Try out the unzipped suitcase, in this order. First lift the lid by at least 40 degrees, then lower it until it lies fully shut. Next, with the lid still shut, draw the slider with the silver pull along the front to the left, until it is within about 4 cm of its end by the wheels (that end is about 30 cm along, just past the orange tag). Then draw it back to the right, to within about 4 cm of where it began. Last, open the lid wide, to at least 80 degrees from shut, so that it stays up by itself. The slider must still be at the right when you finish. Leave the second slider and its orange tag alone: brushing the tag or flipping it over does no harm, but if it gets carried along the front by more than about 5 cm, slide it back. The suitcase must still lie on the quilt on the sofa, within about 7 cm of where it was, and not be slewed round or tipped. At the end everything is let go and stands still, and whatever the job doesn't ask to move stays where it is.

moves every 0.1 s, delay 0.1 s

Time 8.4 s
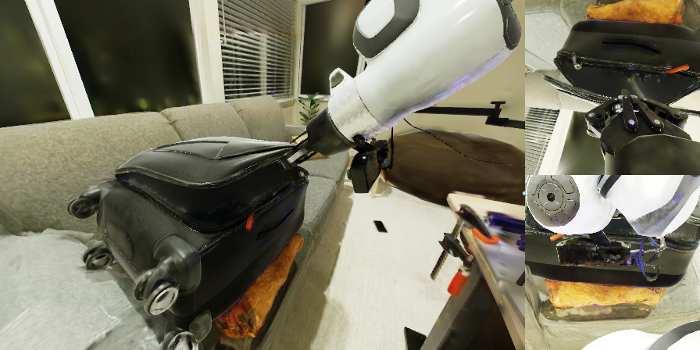C525 R513543357445564555436511424000e617414319

R491449513506503506500
R486452516506503506500
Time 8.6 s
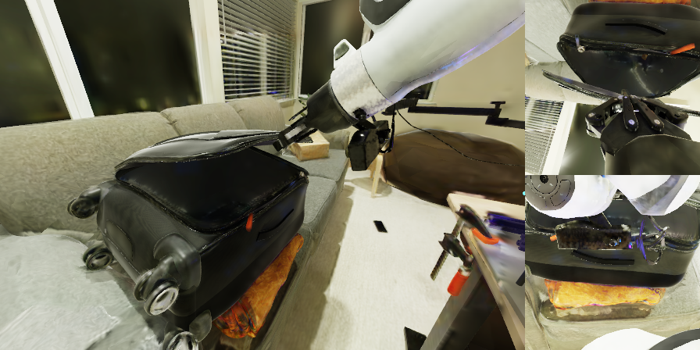C525 R512532359443558558434511425000e620411308

R484453518506502506500
R480455520505502506500
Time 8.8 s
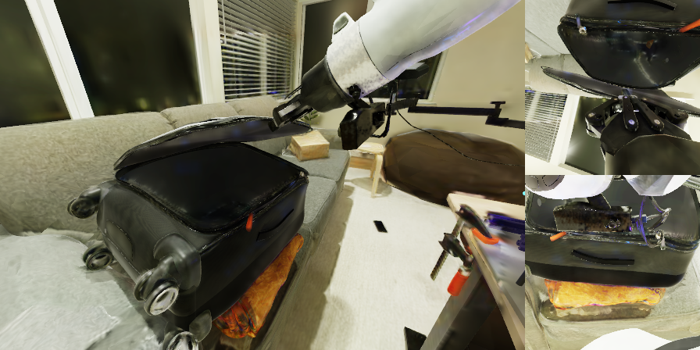C525 R509522362442553562433512427000e622410301

R479457522505503506500
R480465520503502504500
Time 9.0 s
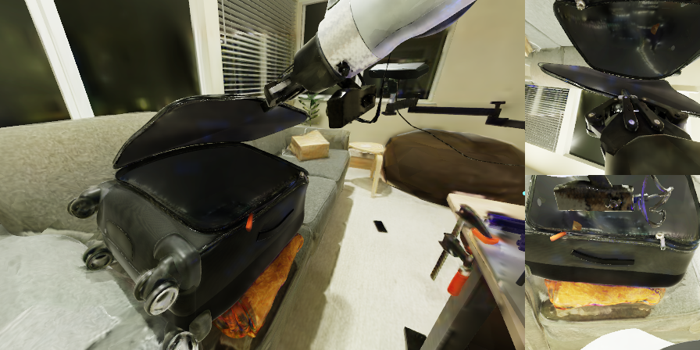C525 R504512367441548565431511429000e623410299

R483473517
R491487510
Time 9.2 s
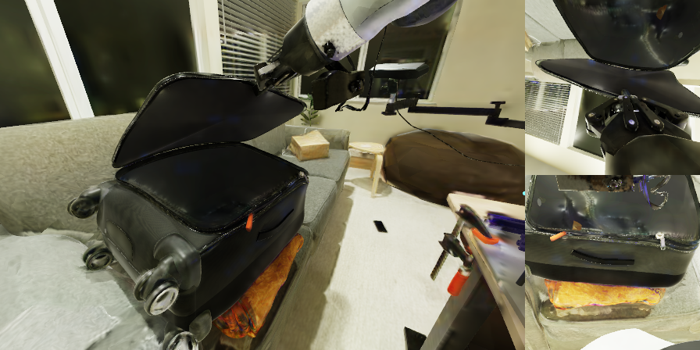C525 R501506370440545567430511430000e623410299

R497496504
R501502500
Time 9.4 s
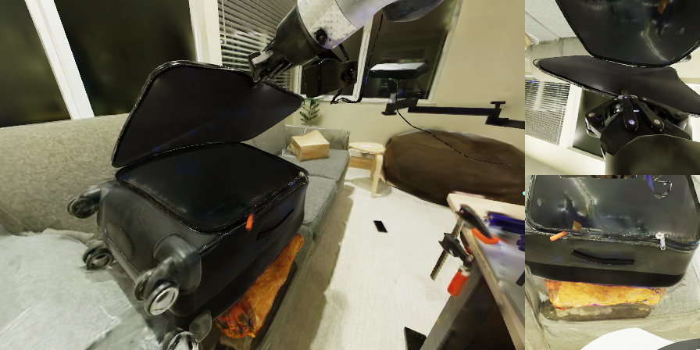C525 R499503372440545566430510429000e623410300

hold
hold
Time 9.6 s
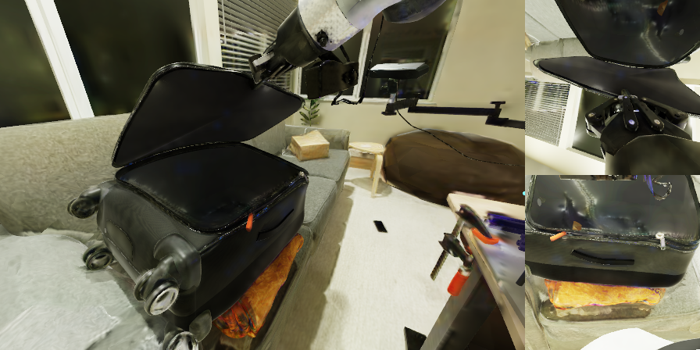C525 R499504372440545566430510429000e623410300

hold
R505505498502501501500
R510511494
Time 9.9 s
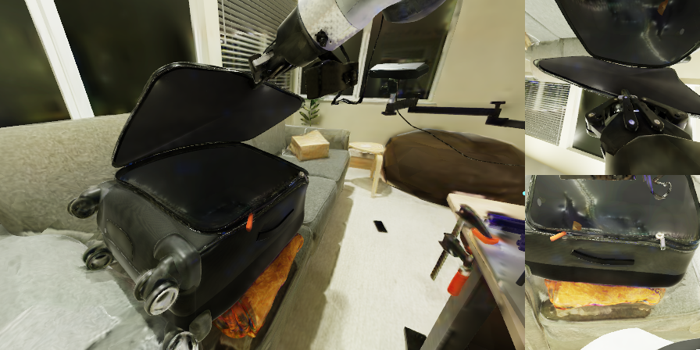C525 R499504372440545567430511430000e623410300

R517526485499499498500
R519534481496498496500
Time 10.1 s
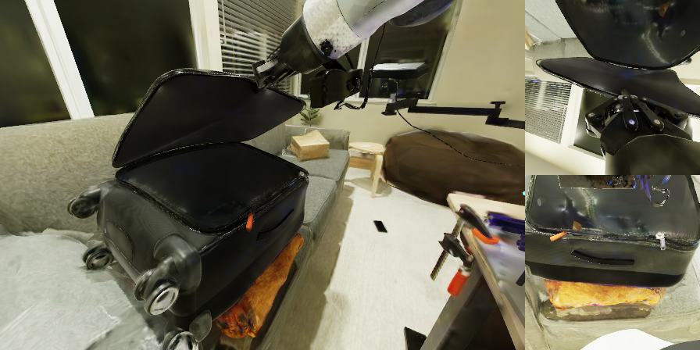C525 R501506371441544567429511430000e623410299

R521542481495498494500
R520546481494497494500
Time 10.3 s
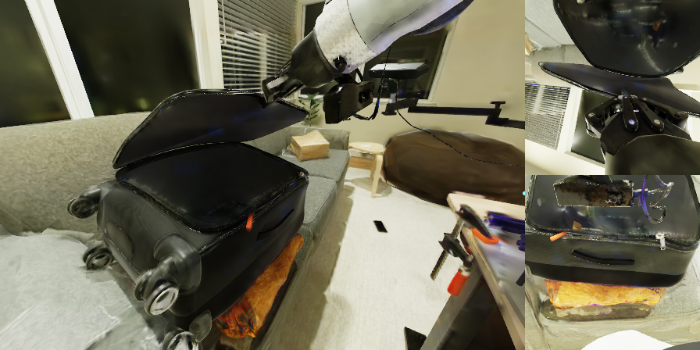C525 R506515365441549565431512429000e623410299

R517551483494497494500
R514552486494497494500
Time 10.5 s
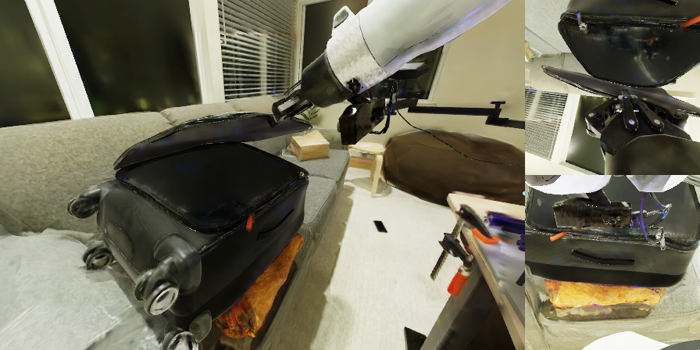C525 R509522362442553562433512427000e622410301

R509553489494498494500
R506552491494498494500
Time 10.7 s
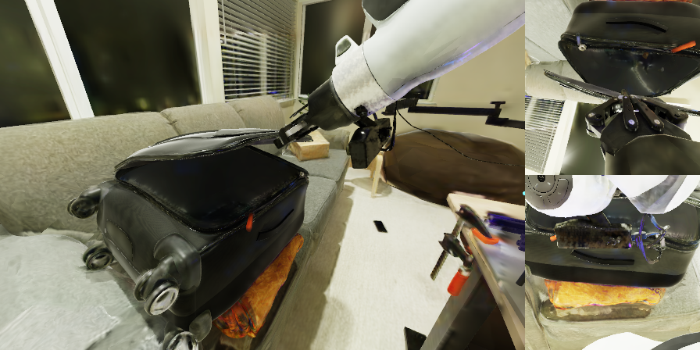C525 R513536358444560557435511425000e619411310

R502546494495498495500
R500540496496498496500
